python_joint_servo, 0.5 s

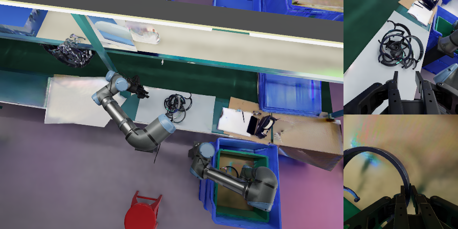R joints -196 -145 -119 -17 96 -56, -227 -645 -244, 14 14 -98, -77 -61 -20, 14. L joints -40 -76 -110 -120 64 119, 336 262 294, 0 -69 -72, -87 -35 34, 34. Camera -108 0 1429, 27 4 -96, 16 -99 0
right.servo_j([-3.426, -2.530, -2.069, -0.296, 1.669, -0.979])
right.gripper.move(0.014)
left.servo_j([-0.700, -1.328, -1.928, -2.092, 1.112, 2.078])
left.gripper.move(0.034)

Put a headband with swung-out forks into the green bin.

right.servo_j([-3.430, -2.606, -2.039, -0.245, 1.676, -0.983])
right.gripper.move(0.034)
